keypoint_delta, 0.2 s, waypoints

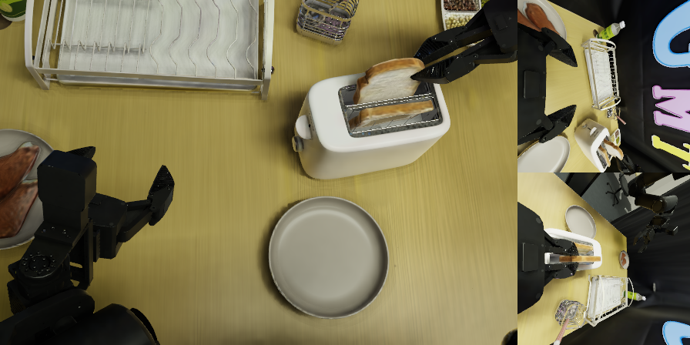R 293 707 368, -78 58 -22, -20 9 98, 11. L -126 692 218, 20 58 79, 97 0 -25, 92. Camera 927, 7 96 27, 100 -7 0

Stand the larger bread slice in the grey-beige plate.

R501489500499500506501499497
